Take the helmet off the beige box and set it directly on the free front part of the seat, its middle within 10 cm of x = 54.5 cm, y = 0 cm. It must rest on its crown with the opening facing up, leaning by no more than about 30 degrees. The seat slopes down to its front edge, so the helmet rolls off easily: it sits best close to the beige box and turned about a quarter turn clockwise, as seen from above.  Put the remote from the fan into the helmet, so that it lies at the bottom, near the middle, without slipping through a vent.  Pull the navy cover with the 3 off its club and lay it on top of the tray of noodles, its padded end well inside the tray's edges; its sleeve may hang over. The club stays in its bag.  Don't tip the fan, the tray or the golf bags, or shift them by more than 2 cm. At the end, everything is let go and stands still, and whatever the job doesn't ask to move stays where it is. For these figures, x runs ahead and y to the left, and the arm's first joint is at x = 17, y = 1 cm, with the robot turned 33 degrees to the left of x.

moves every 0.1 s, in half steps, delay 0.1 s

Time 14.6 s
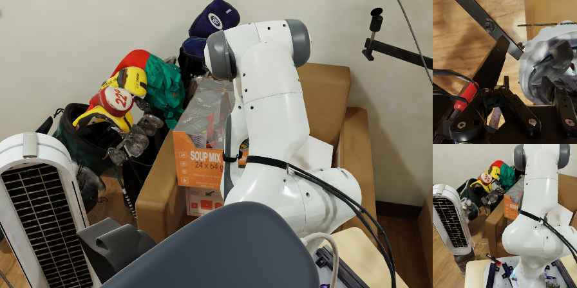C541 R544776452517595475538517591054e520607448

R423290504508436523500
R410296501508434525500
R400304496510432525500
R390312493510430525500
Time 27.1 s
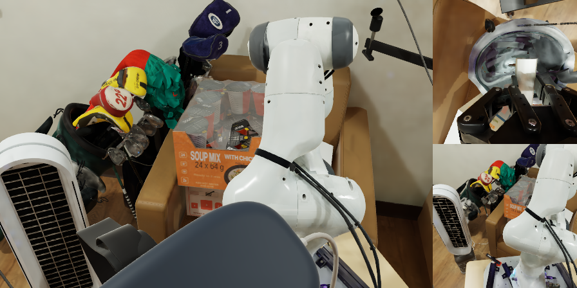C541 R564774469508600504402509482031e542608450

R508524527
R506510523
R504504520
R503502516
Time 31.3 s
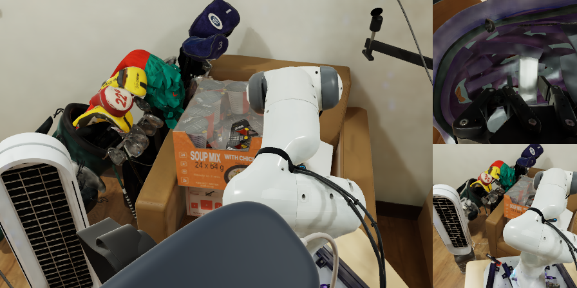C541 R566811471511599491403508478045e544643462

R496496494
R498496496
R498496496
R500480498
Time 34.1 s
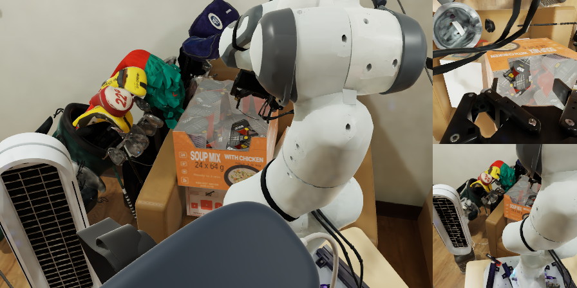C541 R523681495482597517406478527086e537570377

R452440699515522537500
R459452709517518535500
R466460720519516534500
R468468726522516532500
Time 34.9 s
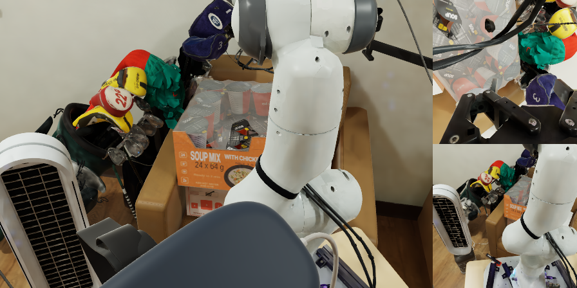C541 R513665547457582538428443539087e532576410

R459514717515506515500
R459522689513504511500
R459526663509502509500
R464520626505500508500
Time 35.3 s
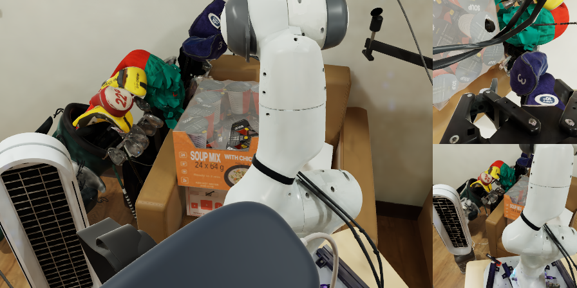C541 R508668574454576546433437539087e528587430

R468512596506500506500
R477502566504498506500
R483494543504498506500
R486492529504498506500
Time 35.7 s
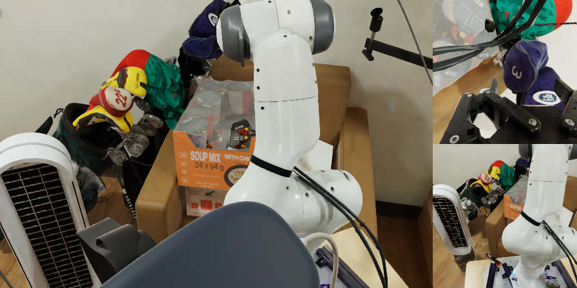C541 R506671584454576546433436538087e527594439

R486490521502500506500
R484492519502500506500
R485494517502498506500
R487498515
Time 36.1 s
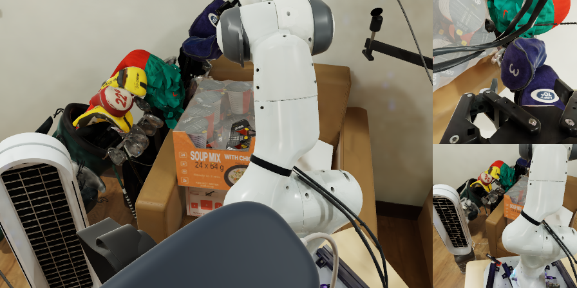C541 R505669585453575547434435538087e527595440

R493502511
R497502508
hold
hold
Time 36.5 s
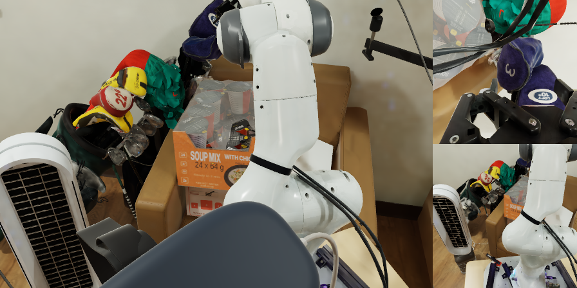C541 R504670587452574547435434538087e527596441

R500498498
R500498496
R500498496
R500500496
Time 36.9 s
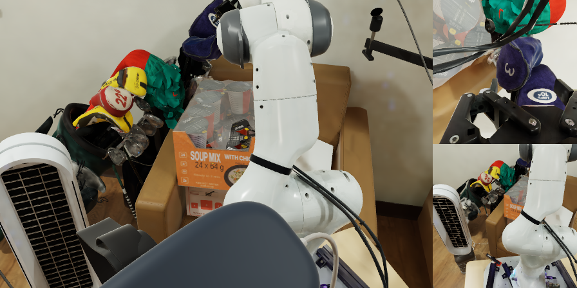C541 R504670587452574547435434537087e527597442

R500500496
R500500496
R500500496
R500500496
R500500496
R500500496
R500500496
R500500496
R500500496
R500500496
R494512502
R489526507
R476550522500502500500
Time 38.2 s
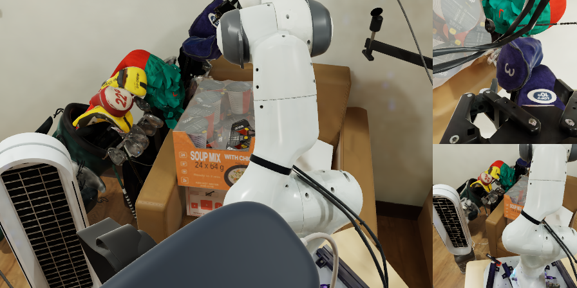C541 R503670587451574546435434537087e526597442

R467572539
R466576549
R467568558504504498500
R475548556506506498500
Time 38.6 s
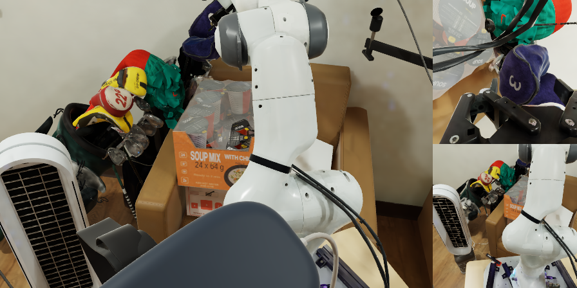C541 R499678587450575545435434538087e526600444

R482530551506506498500
R489514541506504498500
R493504536506504498500
R496500530506504498500
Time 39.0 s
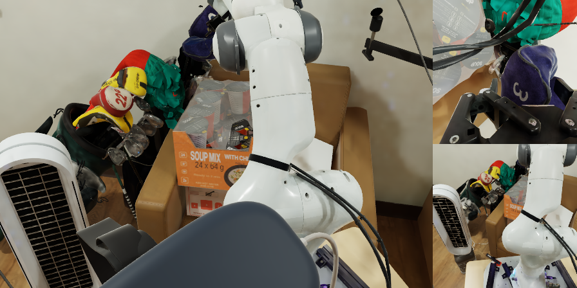C541 R497683591450574545435434538087e525605448

R496502528504504498500
R498504526504504496500
R498504524504504496500
R498506522504504496500
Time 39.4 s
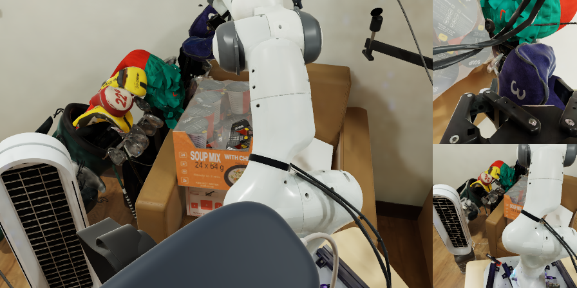C541 R497683592451574546436433538087e524606448

R497506516
R497504510
hold
R504498500
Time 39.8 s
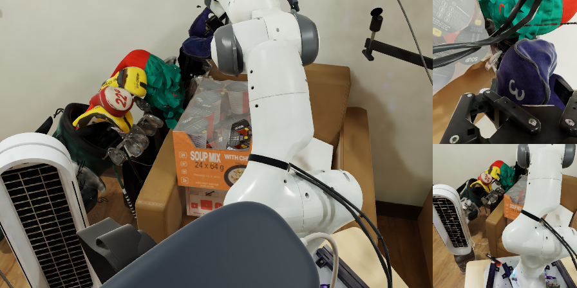C541 R496684595452573548435433537087e524608450

R506496496
R506498496
R502500494
R500500494
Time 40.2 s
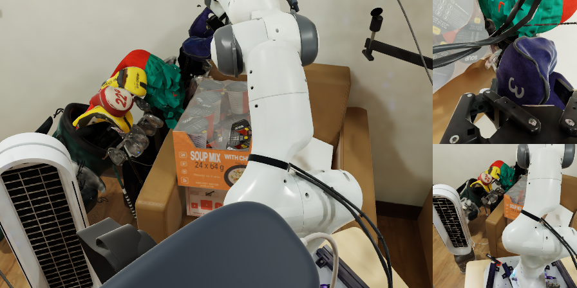C541 R496684595452573549436433537087e524608450

R498500494
R498500494
R500500494
R502500494
R502500494
R500500494
R500500494
R500500494
R500500494
R500500494
R500498494498500502460
R500498494498500502460
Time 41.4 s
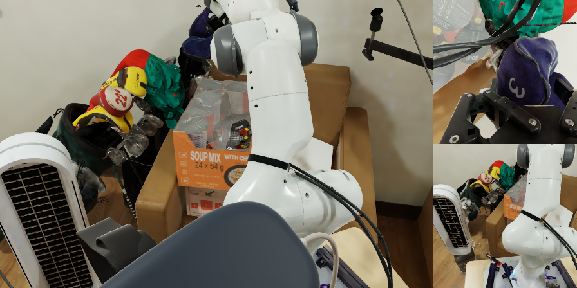C541 R496684595453574548435434538086e523608450

R500498496498500502460
R500498496500500500460
R500498498500498500460
R500498498500498500460
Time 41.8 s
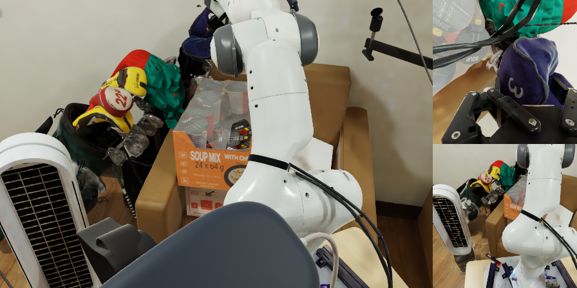C541 R496684594452574548436434538079e523608450

hold
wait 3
R500500496
R499498492
R497494488
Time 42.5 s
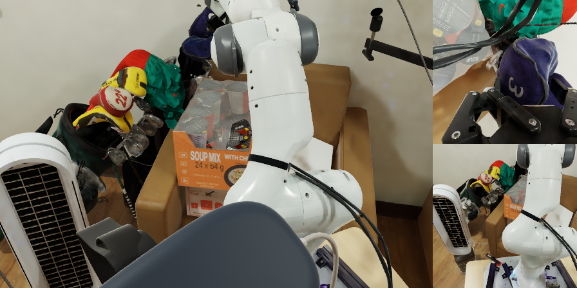C541 R496683594452574548435434538079e524607449

R497490484
R495482482
R491476481
R489472483
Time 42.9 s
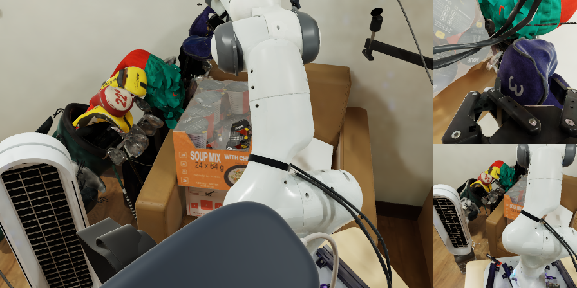C541 R497682593452574547436434538078e524605448

R489468483
R489462487
R491458489
R491454493
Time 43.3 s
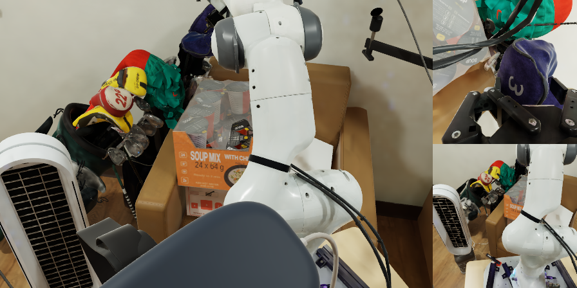C541 R496677590452574547435434537078e524602446

R492450495
R489448491
R487446485
R480440468
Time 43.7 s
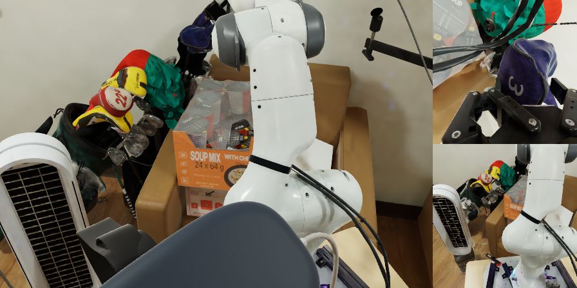C541 R495669589451574547435434536078e524598442

R476436454
R481422436
R488412423
R502410420
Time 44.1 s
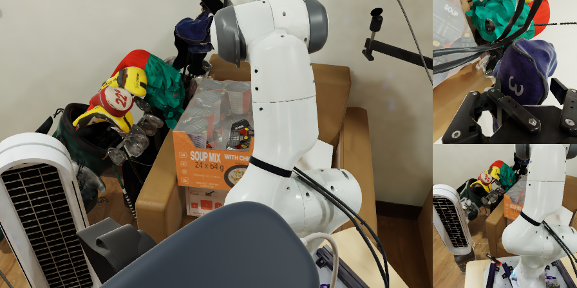C541 R492659582451574547434434536078e524591435

R514416421
R517438437
R516458453
R508480475
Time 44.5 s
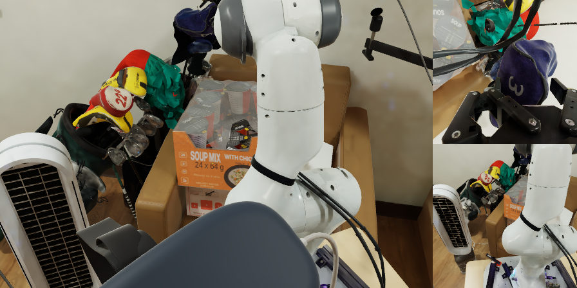C541 R494648573451574547435434536078e526584426

R501494490
hold
R495500508
R495496510
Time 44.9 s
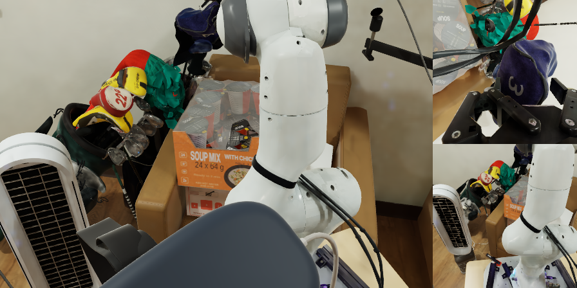C541 R495647570451574546435434537078e527581423

R497494512
R497494512
R499494512
R499494512
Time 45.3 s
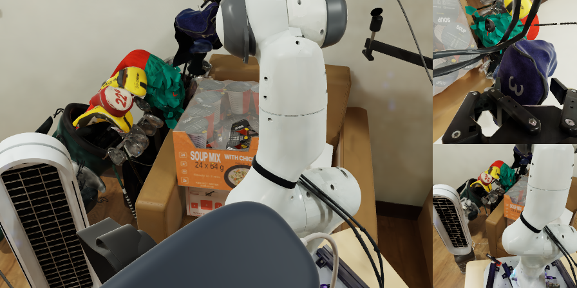C541 R494647569451574546435434538078e526581423

R499496512
R499496510
R499498508
R502500506
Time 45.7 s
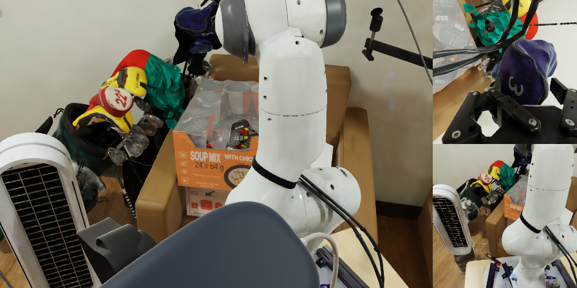C541 R494646570452574548435434538078e526581423

R502502506
R500504506
R500504504
R500504504
R500504504
hold
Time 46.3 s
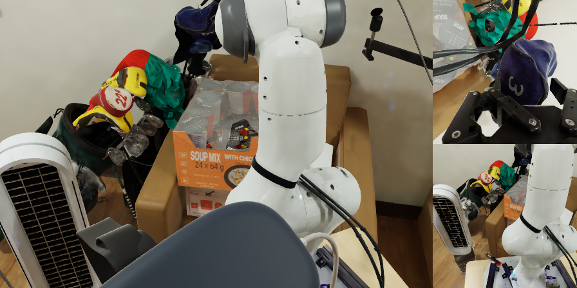C541 R494646571452574548435434538078e526582423

hold
hold
hold
R501512492
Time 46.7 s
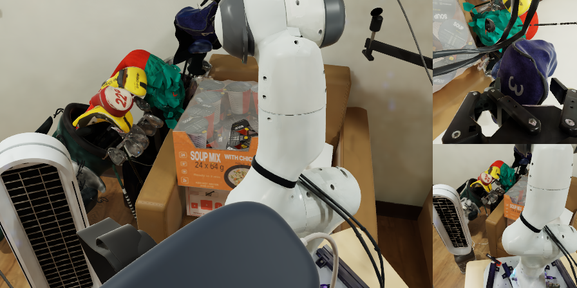C541 R494647571452574548435434537078e526582423

R501524486
R500560470
R498592452
R503626432498498502490
R513644415496496500490
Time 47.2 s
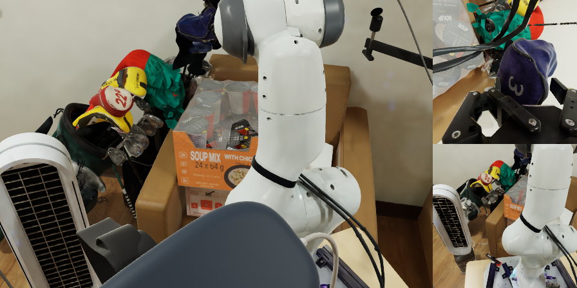C541 R495657569453574547435434539078e526582424

R550640406484494497490
R582628400474492496490
R604610406470492496490
R614604409466488497490
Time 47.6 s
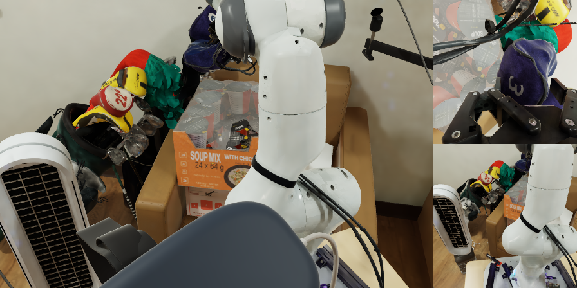C541 R502676559454579540434439544078e526582424

R601596418470488498490
R584592426472488498490
R555582440480490498490
R534572453486490499490
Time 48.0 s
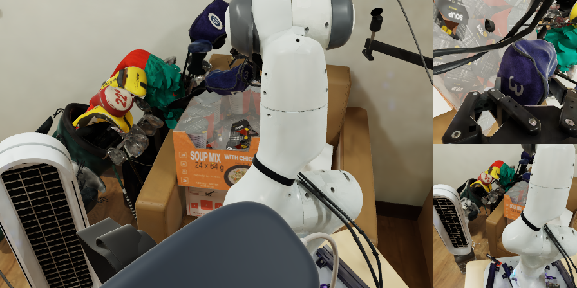C541 R520692549456586526431449552078e530584427

R515554463492492501490
R507542468494492502490
R500524474498494502490
R498510476498494504490
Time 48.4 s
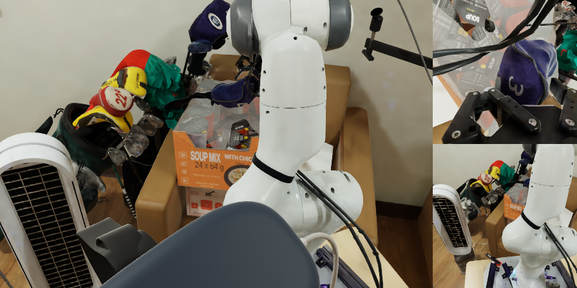C541 R522699547456587522430452553078e531586430

R498502480500494504490
R498498480500494504490
R498498480500494504490
R498498480500494504490
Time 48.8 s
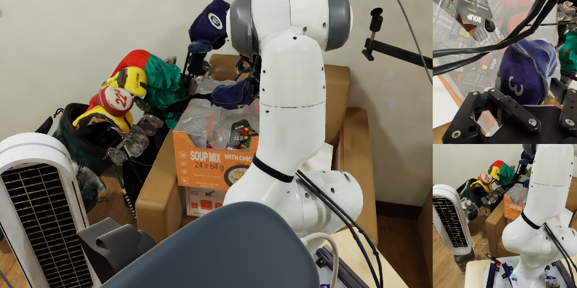C541 R522700547456587522430452552078e531586430

R498498480
R495498484
R495496486
R493496487
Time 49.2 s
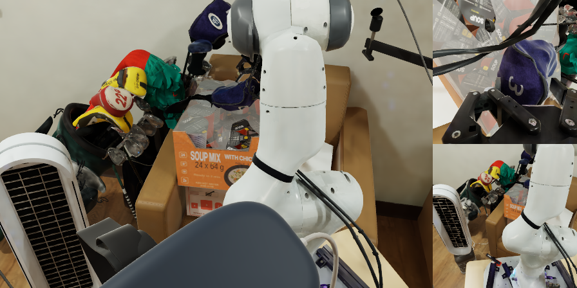C541 R522700545455587520429451551078e531586430

R493496491
R494498496
R496498500
hold
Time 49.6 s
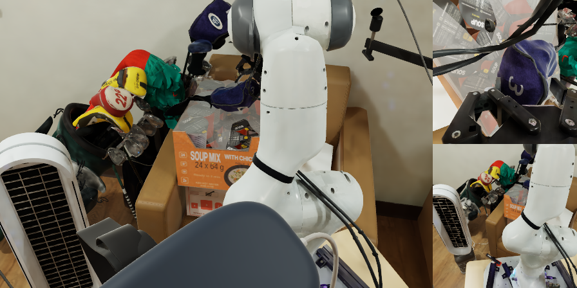C541 R522700544454587520429451551078e531585429

R500498504
R502498506
R502498506
R502498506
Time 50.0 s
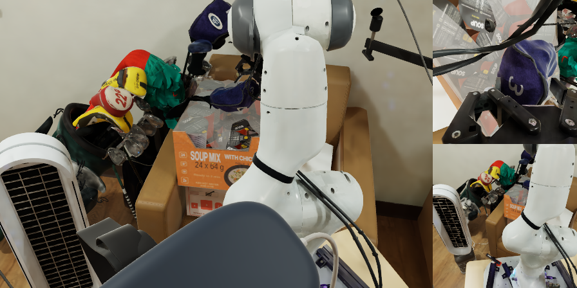C541 R521700544454587520429451551078e531585429

R502498506
R502498506
R502500506
R502500506
R502500504
R502500504
R502500504
R502500504500500500514
R500500504500500500512
R500502504500500500512
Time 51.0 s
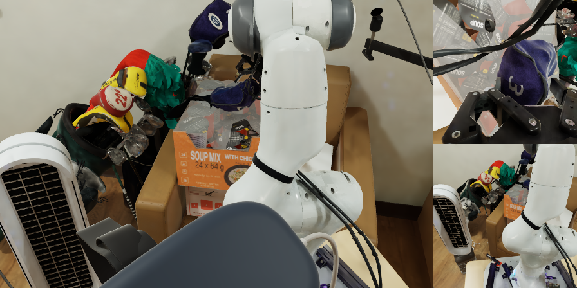C541 R522699544454586520429451551081e531585429

R500502502500500500505
R500504500
R500504500
R500504500
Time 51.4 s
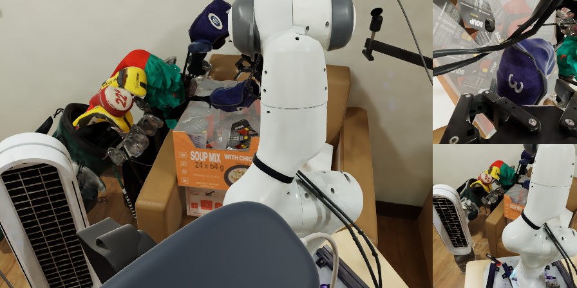C541 R522699544454586521429450551090e532585429

R500504500
R500504500
R500504500
R500504500
R506494498
R510482495
R525452486
R538422477498500498500
R536398449491492489500
